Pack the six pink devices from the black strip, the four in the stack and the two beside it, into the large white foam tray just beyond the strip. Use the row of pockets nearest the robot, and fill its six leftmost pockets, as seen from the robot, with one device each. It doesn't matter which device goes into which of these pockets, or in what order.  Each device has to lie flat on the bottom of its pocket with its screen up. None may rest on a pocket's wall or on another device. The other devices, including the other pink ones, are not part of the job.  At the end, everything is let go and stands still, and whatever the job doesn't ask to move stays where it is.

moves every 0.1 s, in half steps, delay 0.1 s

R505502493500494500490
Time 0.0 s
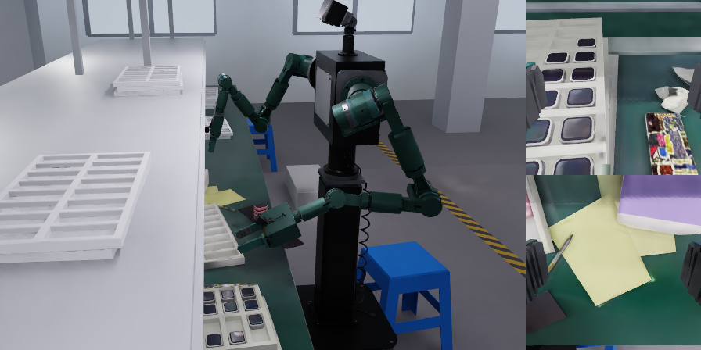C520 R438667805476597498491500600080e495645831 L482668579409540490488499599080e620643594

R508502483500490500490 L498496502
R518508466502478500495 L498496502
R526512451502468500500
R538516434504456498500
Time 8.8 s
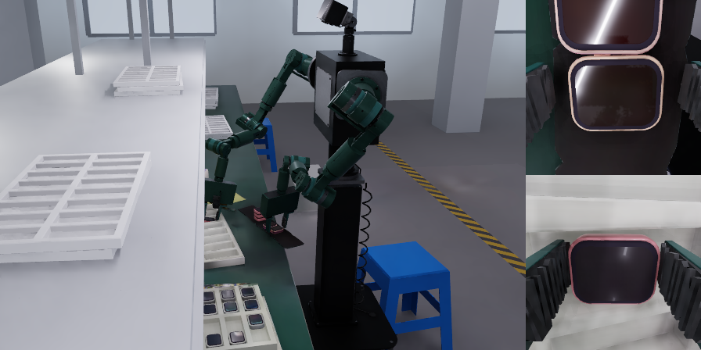C520 R443722728478597487407475472050e492643799 L511723715489598518584499555070e533645634

hold
hold
hold
R500500500500500500514 L500500498500498500472
R498500500500500500514 L500498500500498500472
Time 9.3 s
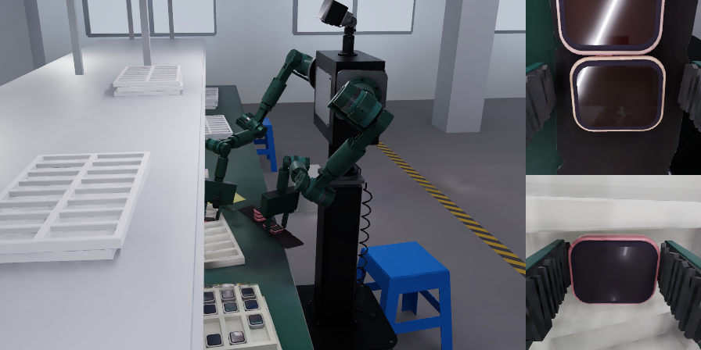C520 R443722728478597487407475472053e492643799 L511723715489598518584499555065e533645634

R500500500500500500508 L498500500500500500481
L500500500500500500491e482492498
R502490500 L500486498500500500492e474488497
R504482502 L498472498500500500492
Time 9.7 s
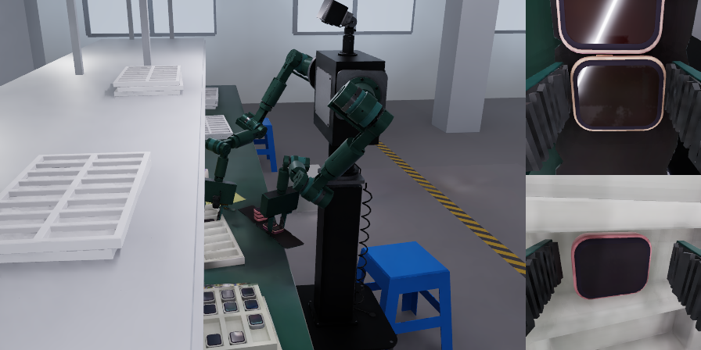C520 R443721727478597487407475472064e492643799 L511723715489598518584499555050e531644633

R510466503 L488456485500502500490
R514452504 L477442471502504502490
R525452509500498498500 L449448438506508505490
R537458512502496496500 L430460409509512505490
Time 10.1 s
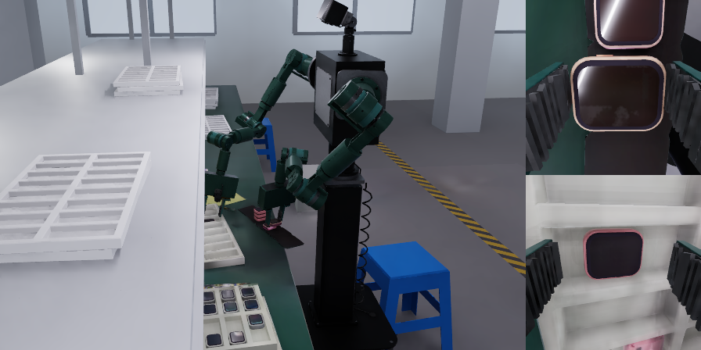C520 R446713728478597487407475472064e492643801 L507713711489597521585499552050e525643626

R564466517505490493500 L421472396511512505490e447498367
R586474524505486489500 L416482390511514505490e457492360
R599480529506486487500 L416484390513514506490
R605480530506486485500 L416490386515512506490
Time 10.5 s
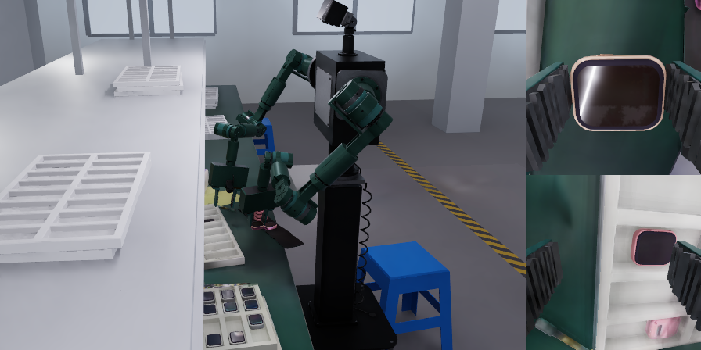C520 R461706732485598488409482464064e492644806 L489707689487594530591499542050e517643599

R607486528508484483500 L418494390517514506490
R607490528508482483500 L420498392517514506490
R598498527506486487500 L432506408515510506490
R588506524505488489500 L444510425514508504490
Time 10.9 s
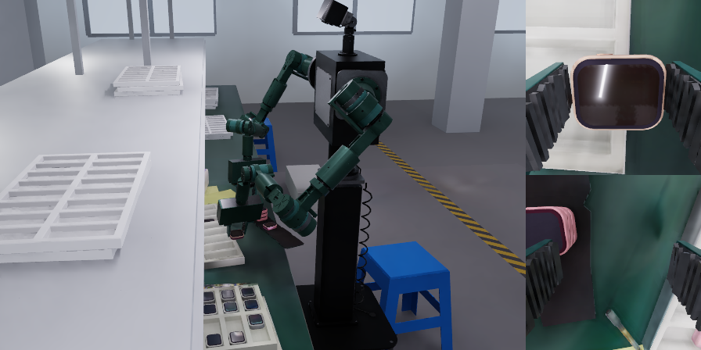C520 R483703738498600492412495453064e495646809 L472706666486589544595500532050e516639573

R566520520503492492500 L465522450506504501490
R543532511502496496500 L483532474e506504497
R521530506 L497528492492502497490e496506518
R506522503 L504520500487500494490
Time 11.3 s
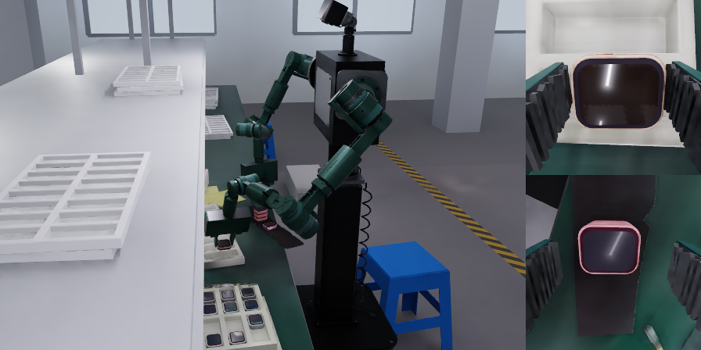C520 R496707742503600495414500448064e500649812 L463710656485587547596501529050e517636566

R500512500 L504508504493500495490
hold
L504500502
hold
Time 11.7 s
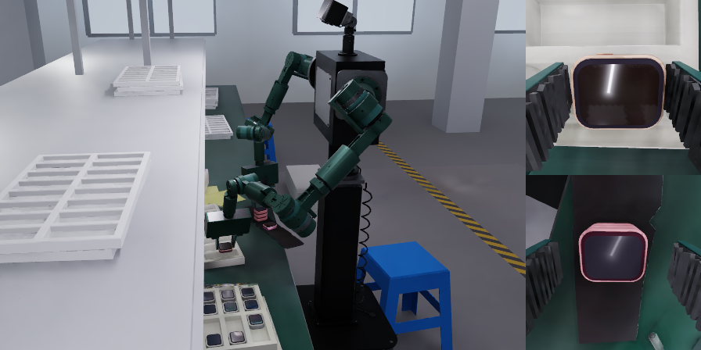C520 R496709741503600495414500448064e501650812 L464712657487589543596500528050e515637569

L504500502
hold
hold
hold
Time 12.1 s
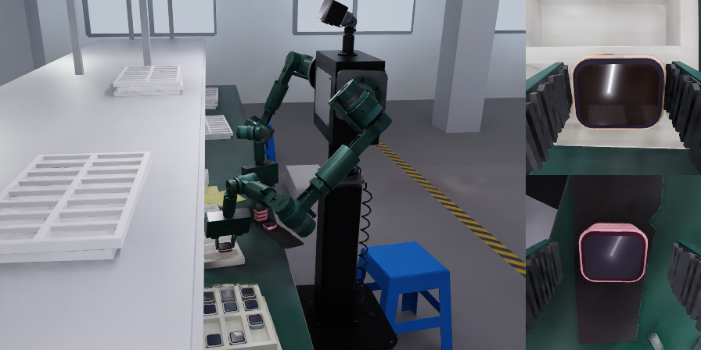C520 R496709741503600495414500448064e501650812 L464712657487589543596500528050e515636569

hold
R500502500498500500507 L498506502
R500504502500500500507 L498512502498502500490
R502512502 L500520502
R500518500 L502526500
R500518500 L502518496494500499490
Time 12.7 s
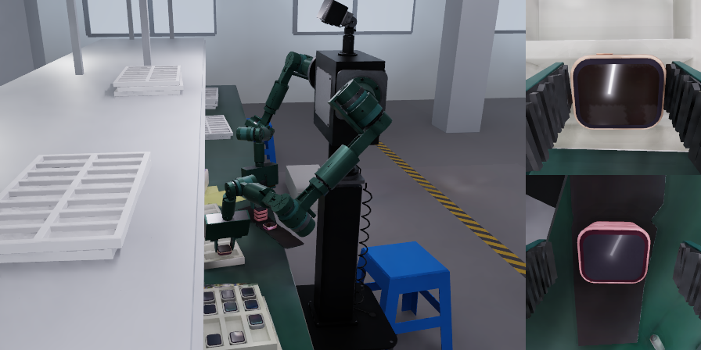C520 R496711742503600495414500448071e502650813 L463715656488590542596500528050e515637570

R500516500 L503510492490502497490
R500514500 L500510496486502496490
R500512500 L500514500481500494490
R500510500 L500514502481500494490
